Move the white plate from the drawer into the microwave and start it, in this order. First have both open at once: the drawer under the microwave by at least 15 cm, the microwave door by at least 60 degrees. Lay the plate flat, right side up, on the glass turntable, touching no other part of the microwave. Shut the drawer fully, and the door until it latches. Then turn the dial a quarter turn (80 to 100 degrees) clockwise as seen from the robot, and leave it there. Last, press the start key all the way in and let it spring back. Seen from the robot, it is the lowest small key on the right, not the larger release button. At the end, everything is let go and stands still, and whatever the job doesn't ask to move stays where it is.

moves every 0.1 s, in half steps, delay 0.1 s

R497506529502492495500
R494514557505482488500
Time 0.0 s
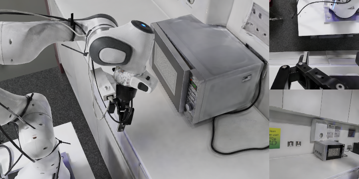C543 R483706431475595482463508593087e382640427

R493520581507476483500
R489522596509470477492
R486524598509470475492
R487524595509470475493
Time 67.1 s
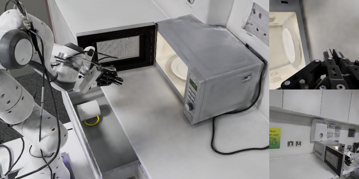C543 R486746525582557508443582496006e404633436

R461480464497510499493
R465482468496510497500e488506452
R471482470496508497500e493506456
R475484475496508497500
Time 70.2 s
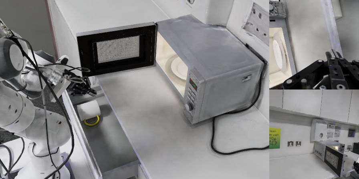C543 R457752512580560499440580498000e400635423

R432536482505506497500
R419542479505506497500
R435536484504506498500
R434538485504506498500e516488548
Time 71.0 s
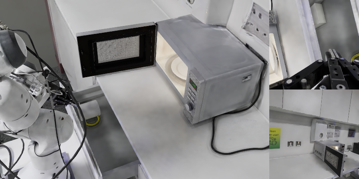C543 R438762504581559498441581500000e402634428

R432554491504506500500
R433556488504508500500
R440574489503506501500
R449586488503506501500
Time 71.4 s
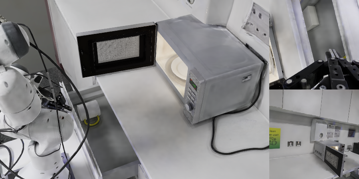C543 R431768502581559497441581501000e403633437

R461582494501506502500
R475592500501506502500
R486600503502506504500
R492592506502506504500
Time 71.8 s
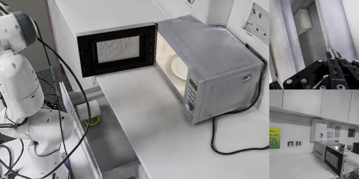C543 R428778499581559497441581501000e405634453

R503580510503506505500
R511564517503506505500
R525544525504506503500
R531530529505504502500
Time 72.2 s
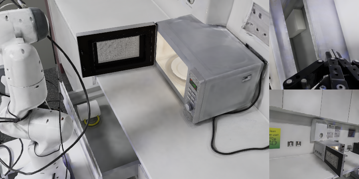C543 R430787499580559496441581500000e409637467

R537520532505504502500
R540516533506504503500
R553514536506502503500
R571514540506500503500
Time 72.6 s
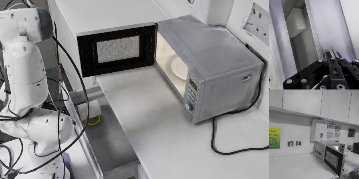C543 R436788502581559495441581501000e413638471

R587514545506498503500
R596514545505498504500
R573514536503498505500
R572514534503498505500
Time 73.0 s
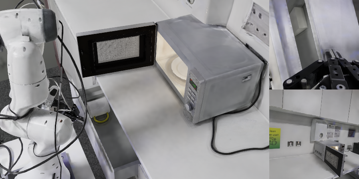C543 R448787506582557497443582501000e416639471

R573514536501496506500
R555516532502496508500
R567516533501498506500
R577516534501498506500
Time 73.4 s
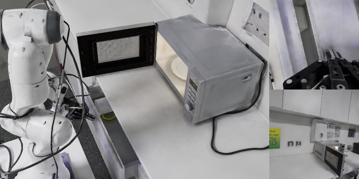C543 R457787510582557498443582500000e420639472

R563516530501498506500
R570516531501498506500
R568516530501498506500
R565518529501498506500
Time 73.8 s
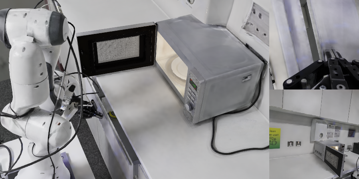C543 R466787513582557499443582500000e423639472

R549518524501498506500
R543518522501498506500
R538520521502498508500
R533520521502498508500
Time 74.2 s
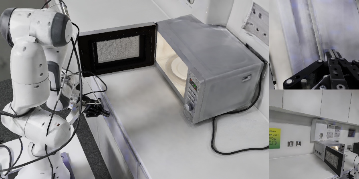C543 R473787515583556500444583499000e426640472

R533520519502498508500
R530520518501498506500
R533518519501498506500
R538516521501498506500
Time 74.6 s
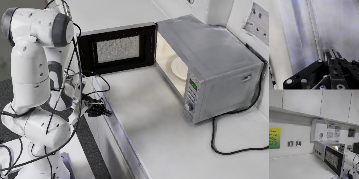C543 R474787515582557501443582499000e427640472

R543514522
R546514523
R546512523
R500500500500500500500
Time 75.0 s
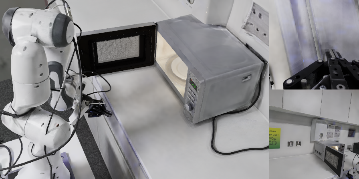C543 R474788515582558501442582498000e427640472

hold
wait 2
R472488499500502500500
R445476499500504500500
R420464501502506499500
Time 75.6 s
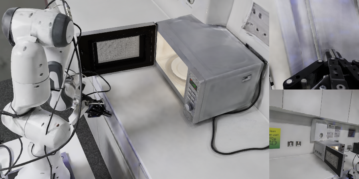C543 R472788515581558498442581498000e426639472

R428464504
R425460503504502498500
R426458500504504498500
R420454501502506499500
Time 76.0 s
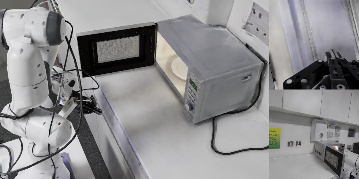C543 R461783515581558496442581501000e420638468

R437462504
R429450519503506496500
R417440532502512495500
R406426558501516493514
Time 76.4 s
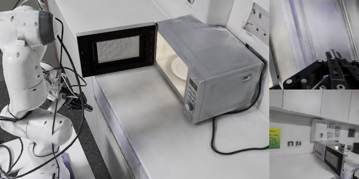C543 R450777516582557492443582504000e414636464

R398420581500518491510
R403418598499520489515
R410422608497522490506
R415432614495526491513
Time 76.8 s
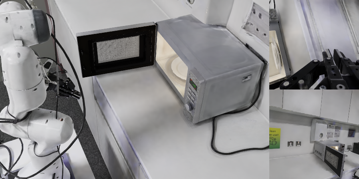C543 R437762527585551486450586510017e411637466

R422440618494528492508
R440448622493530490514
R456454627492532489508
R482466620492532489517
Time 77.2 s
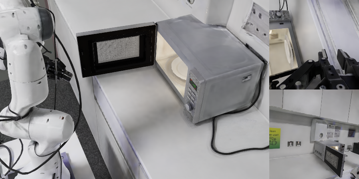C543 R428748543586545476457589514033e411642477

R501476614490530489510
R514484605492526489508
R527486603491524487510
R534484604493522486510
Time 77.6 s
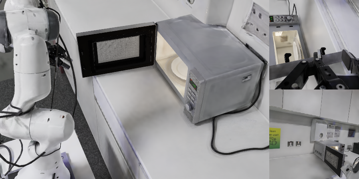C543 R429742555584539462464592515043e412651491

R539482604492520484510e486598593
R531492585495516487505e485584575
R540490576495516487507
R551486571495516487507
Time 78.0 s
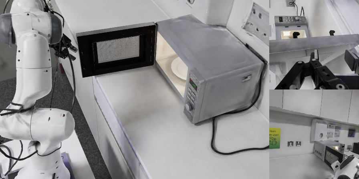C543 R435738566582533454471594515053e411660500

R545488556496512488507
R558494528498508492500
R566496501499504494500
R576496476
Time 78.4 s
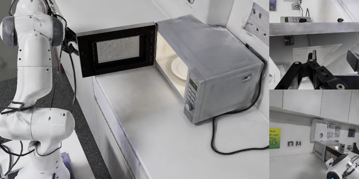C543 R442735570581529449475596514060e412664503

R587492459502496495500
R574494464503494496500
R563498449504488498500
R552500435506484499500
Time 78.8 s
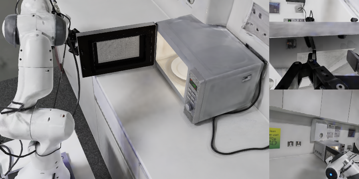C543 R451734564580527446476596513060e415660500

R545504431506482499500
R547504421506482499500
R552506414508482498500
R554508409510482497500
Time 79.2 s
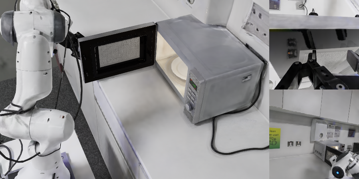C543 R455733555583526451475596509060e417651491

R559508406511482499500
R564508406511480499500
R564506408511480499500
R553506429510482497500
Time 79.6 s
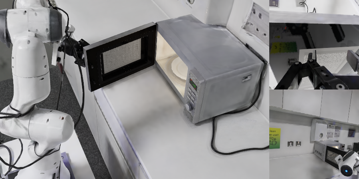C543 R462733541586527456474596508060e417643480

R555506433510482497500
R561506436511482499500
R570508432511482499500
R560506446511484499500
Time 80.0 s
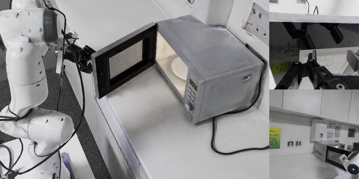C543 R469733531588526461474596507060e417638469

R564506446511484499500
R570504448509482500500
R579506443509482500500
R564504455507484501500
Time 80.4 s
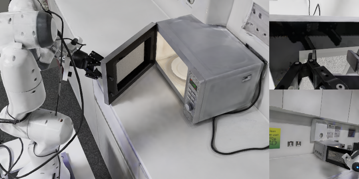C543 R478733523590526466475596507060e416634459

R570504457505484502500
R574504461505482502500
R586504462505480502500
R570504470504484503500
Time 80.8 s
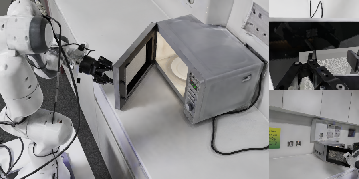C543 R488734516592526471475597507060e415633451

R573502471504484503500
R576502474504484503500
R588502474504482503500
R572504478502484504500
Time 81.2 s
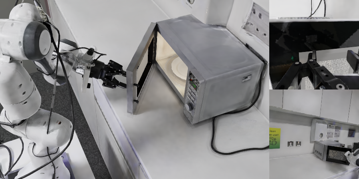C543 R499733511593526476475597506060e415632445

R574504482502484504500
R578504486502482504500
R591504488502482504500
R574504491502486504500
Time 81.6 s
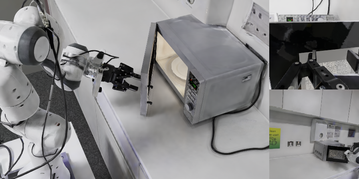C543 R511733508595526481474597504060e416632442

R577504496502486504500
R581504503502484504500
R594504507504482503500
R605506511504482503500
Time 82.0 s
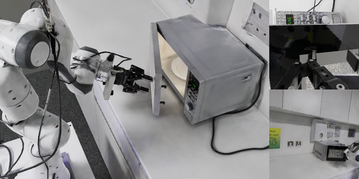C543 R522733506596526487474596502060e418632441

R609510515504484503500
R603514520504486503500
R595520527505488504500
R586522530505488504500
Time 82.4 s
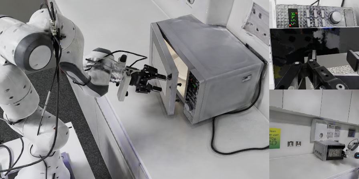C543 R535731505596526492474597500060e421632443

R575524531505490504500
R562524528505490504500
R553524529506492503500
R545524526507494505500
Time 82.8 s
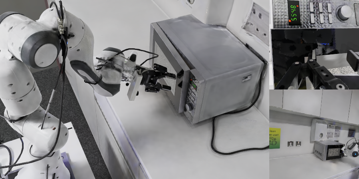C543 R543731507597525495475597499060e425633446

R543524525505494506500
R543524527505494506500
R548524527505494504500
R552524529505494504500
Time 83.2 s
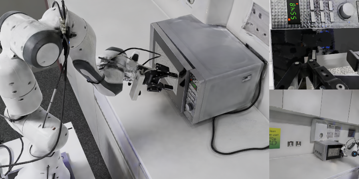C543 R545731508597526495474597500060e427633448

R552524531505494504500
R550524530503494505500
R546524528503494505500
R540522524503492505500
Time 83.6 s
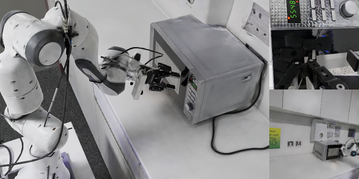C543 R546731509597525495475597500060e428633449

R540522524503492505500
R540522524503492505500
R540522524503492505500
R540522524503492505500
R540522524503492505500
R540522524503492505500
R540522524503492505500
R540522524503492505500
R540522524503492505500
R540522524503492505500
R540522524503492505500
R500500500500500500500
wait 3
R504510482495500496500e505502504
R511532440484502486500e516504514
R515558391471498475500e532510526
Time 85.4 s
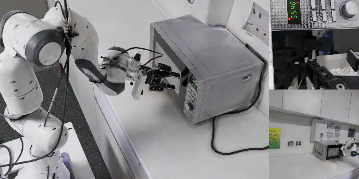C543 R547731506597523493477597498060e429633450

R509582362462490466500e550514539
R498590366465482464500e561520547
R482584397474474468500e561522547
R476564441486474478500e548520540
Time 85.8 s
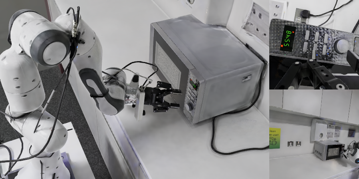C543 R548740485600503495496597476060e433635453

R481542476496480488500e533514528
R490522498502486495500
R496512509504490498500
R498508510504492500500
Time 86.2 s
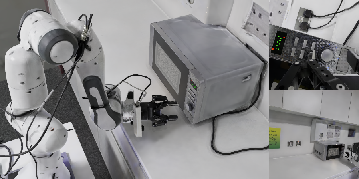C543 R545744481600498501502596472060e437636456

R499510507505494502500
R499510507505494502500
R498510505505494502500
R499510503
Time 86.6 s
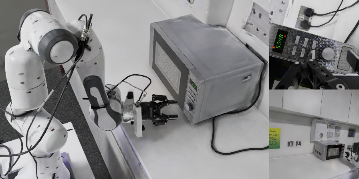C543 R545744482600498503503596473060e437636456

R500510500
R500506500
hold
hold
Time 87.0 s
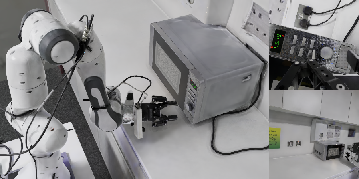C543 R545745482600498504502597474060e438637456

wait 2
R518498509
R532498513
R540500515
R542504516
R539510514
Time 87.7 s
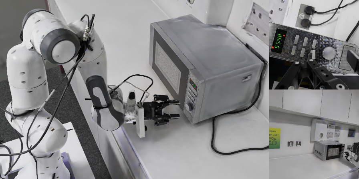C543 R548744484600497504504597475060e439637457

R536512513
R530512509
R527510508
R527510508
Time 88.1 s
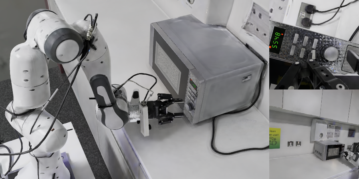C543 R552744485600496504505596474060e441638459

R527510508
R526510507
R521510505
R517510502
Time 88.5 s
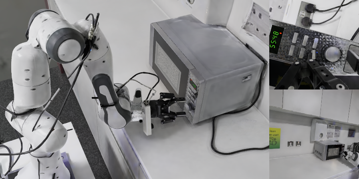C543 R554744486600496504505596474060e442639460

R512510501
R511510499
R509508500
R509508500
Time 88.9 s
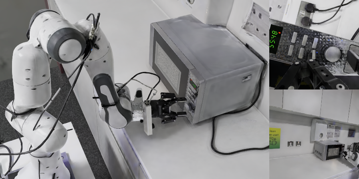C543 R555745486600496504505596474060e442639461

R509506500
R508504498
R505502497
hold
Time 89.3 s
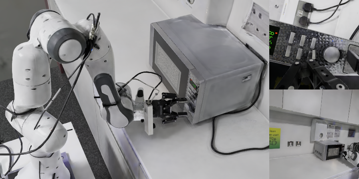C543 R556745486600498504503597475060e443639461

hold
hold
hold
hold
hold
